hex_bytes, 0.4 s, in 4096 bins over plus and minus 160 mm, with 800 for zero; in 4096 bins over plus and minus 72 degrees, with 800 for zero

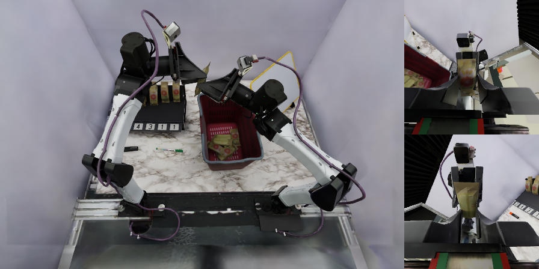R 4 457 435, -86 -29 41, -3 84 54, 31. L -1 436 458, 100 -3 9, 2 -84 -55, 44. Camera 957, 0 87 50, 100 0 0

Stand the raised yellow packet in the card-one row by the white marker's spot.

8038017F6800800800B617FD8098068088017FAA90
